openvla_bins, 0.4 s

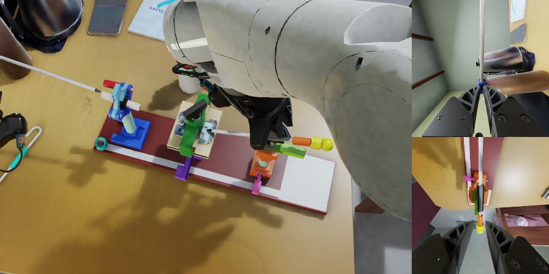R 134 -14 698, 47 46 75, 23 -89 40, 22. L -373 -133 757, 3 -95 32, -15 31 94, 12. Camera 834, 0 -41 -91

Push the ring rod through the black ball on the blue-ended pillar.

128 128 128 128 128 128 62 135 130 128 128 128 128 0
